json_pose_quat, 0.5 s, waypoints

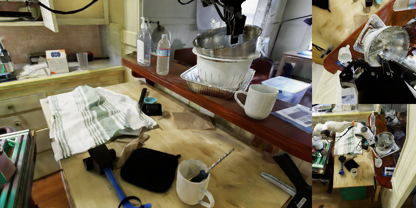R 785 -122 398, 41 21 -89, 37 85 37, 52. Camera 285 -588 467, 40 79 -46, 90 -43 4
{"arm": {"position": [0.785, -0.122, 0.398], "rotation": [0.178, 0.226, 0.945, 0.152], "gripper": 0.052}}

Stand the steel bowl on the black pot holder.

{"arm": {"position": [0.796, -0.128, 0.398], "rotation": [0.193, 0.228, 0.942, 0.152]}}
